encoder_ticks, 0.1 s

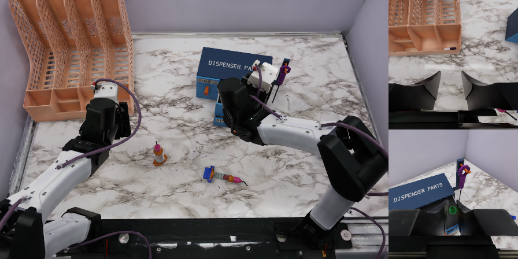R joints 40 96 54 15 72 27, 389 -180 160, 82 -56 -16, -56 -83 0, 24. L joints -18 63 30 -1 -15 -12, 314 252 106, 84 3 -53, 4 -100 1, 56. Camera -178 32 917, 50 -1 -87, -2 -100 1
2500,3141,2661,2215,2867,2353,24,1843,2764,2395,2033,1872,1917,56

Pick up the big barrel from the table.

2500,3141,2661,2215,2867,2353,23,1790,2663,2314,2027,1818,1895,56
